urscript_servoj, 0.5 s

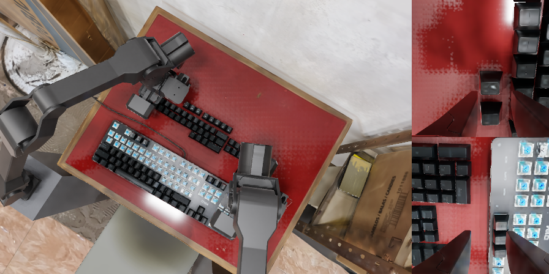R joints 25 99 83 -71 0 113, 295 -171 124, 4 3 -100, -100 -2 -4, 23. L joints -23 131 109 -67 0 66, 411 136 38, 2 -1 -100, -100 -1 -2, 21. Camera 292 -84 890, 8 6 -99, 53 -85 0
servoj([0.4283, 1.7310, 1.4456, -1.2369, -0.0077, 1.9802]) # right
rq_move(188) # right
servoj([-0.4071, 2.2849, 1.9024, -1.1715, -0.0012, 1.1559]) # left
rq_move(192) # left

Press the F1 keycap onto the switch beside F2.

servoj([-0.4081, 2.2987, 1.8451, -1.0947, -0.0026, 1.1522]) # left
rq_move(189) # left
